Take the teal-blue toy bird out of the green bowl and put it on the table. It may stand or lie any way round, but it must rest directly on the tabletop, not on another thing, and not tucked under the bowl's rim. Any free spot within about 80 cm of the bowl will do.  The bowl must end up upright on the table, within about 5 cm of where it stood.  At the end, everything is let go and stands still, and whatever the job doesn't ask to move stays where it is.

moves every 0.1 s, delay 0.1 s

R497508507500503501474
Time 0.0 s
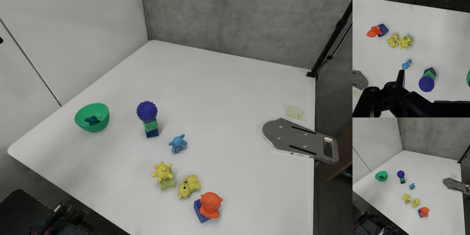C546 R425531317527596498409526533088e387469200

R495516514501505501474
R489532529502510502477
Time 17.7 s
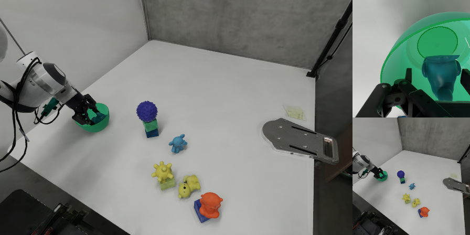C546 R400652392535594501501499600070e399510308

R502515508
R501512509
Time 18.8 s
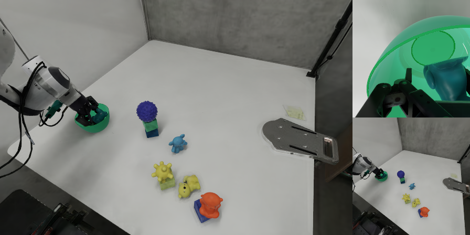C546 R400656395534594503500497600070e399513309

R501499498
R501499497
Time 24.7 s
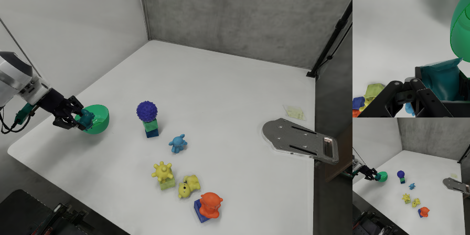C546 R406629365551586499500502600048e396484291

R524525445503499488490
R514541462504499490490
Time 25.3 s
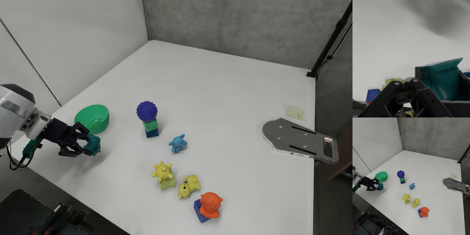C546 R414644347564577498500502600048e389490294

R499531506504499500490
R499523505504500501490
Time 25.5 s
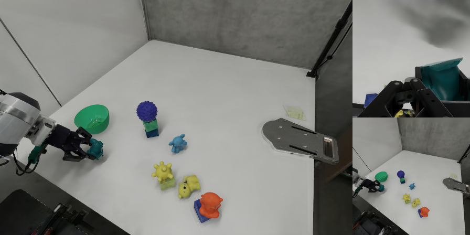C546 R414650347565576499499502600048e385495296

R499517504504500502490e480515502
R499513503504500502490e478511499
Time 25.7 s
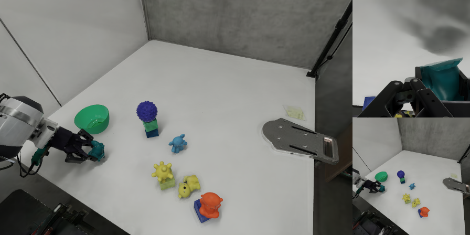C546 R414653347565576499499502600048e383498298

R498510502503500502490
R496506501
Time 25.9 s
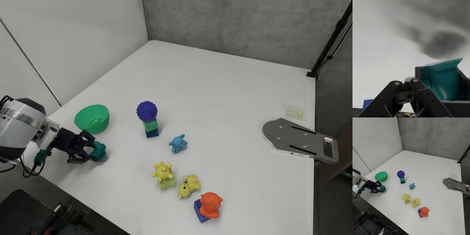C546 R415655348565576500500500600048e381499298

R497504500e489503497
R499502500e493501497
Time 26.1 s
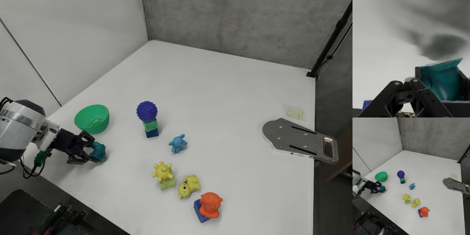C546 R414656348566576500499500600048e379500298

hold
R499501499
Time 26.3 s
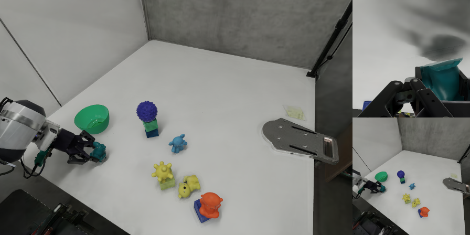C546 R414656348565576500500500600048e378501298

R499501498
R499500496
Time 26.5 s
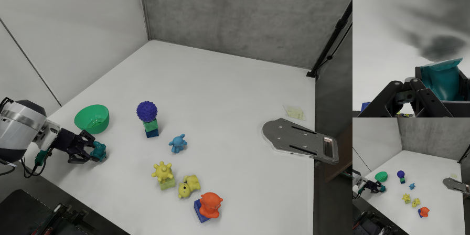C546 R414656349565576501499499600048e377501298

R500500496
R500499496
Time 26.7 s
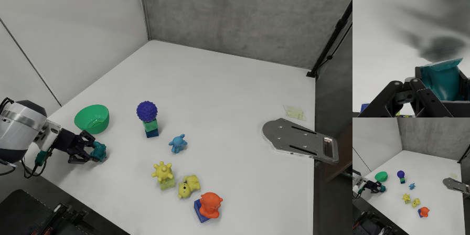C546 R414656348564577502499499600048e377501297

R500499498
R499498499
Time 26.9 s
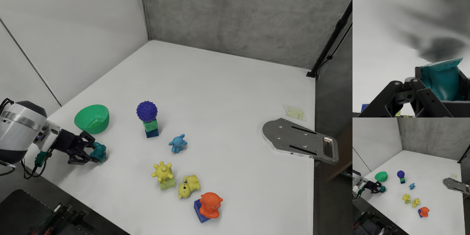C546 R414657348564577501499499600047e377501297

R499498500
R499498500
R500498500
R500498500
R500498500
R500498500
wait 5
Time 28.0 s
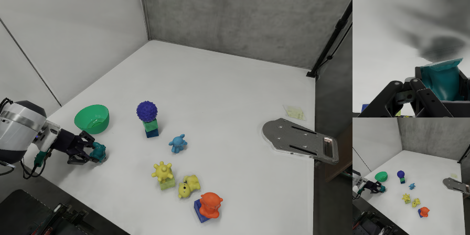C546 R414656348564577502499499600047e377501297

hold
R500502500
R500503500
R500505500
R500506500e483509498
R500508500e480511497
R500509501
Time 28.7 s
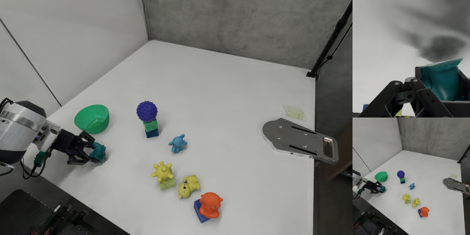C546 R414656347563577501500499600047e376501297

R499511502
R500512502
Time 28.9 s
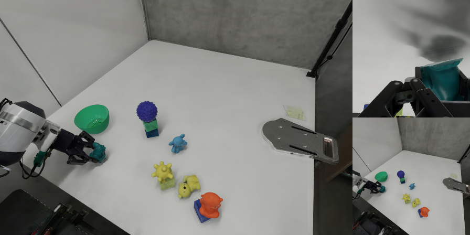C546 R414656347563577501500499600047e374501296

R501511503e483515499
R502510504e484514499
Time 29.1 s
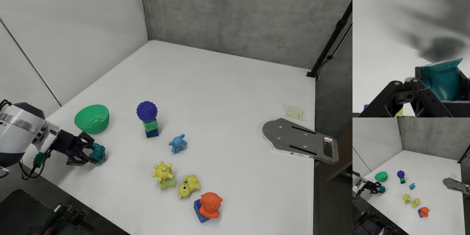C546 R414657347564577501500499600047e373501296

R501508504
R500508503
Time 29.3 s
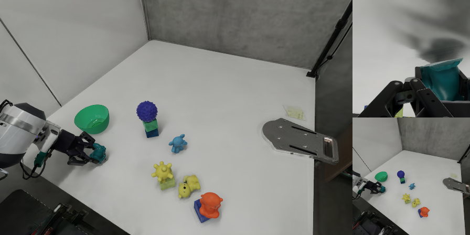C546 R414657347563577500500499600047e371502295

R500508502
R501507502
